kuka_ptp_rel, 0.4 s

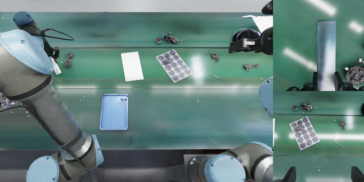R joints -72 -54 -112 -78 83 15, 375 -372 433, 49 1 -87, 2 -100 0, 88. L joints -62 -117 -98 -55 91 -5, 600 486 60, 0 0 -100, 53 -85 0, 28. Camera -2 2 872, 45 -1 -89, -1 -100 1

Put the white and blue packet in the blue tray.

L: PTP_REL {A1 -5.69, A2 4.51, A3 -6.63, A4 2.02, A5 -0.01, A6 -0.57}
L: GRIP(17.9)
